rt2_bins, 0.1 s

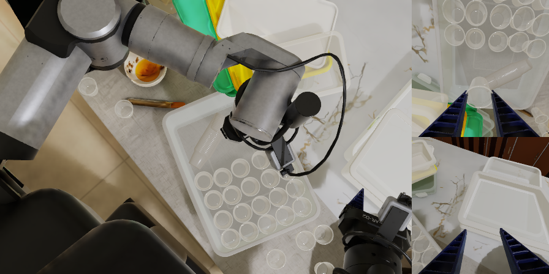R 430 -252 176, 76 21 -61, 33 -94 9, 55. L 371 33 139, -2 -3 -100, -96 30 1, 40. Camera 204 -4 965, 11 10 -99, 68 -74 0

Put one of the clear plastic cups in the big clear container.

0 128 128 128 128 128 128 118 131 117 117 130 126 120 163
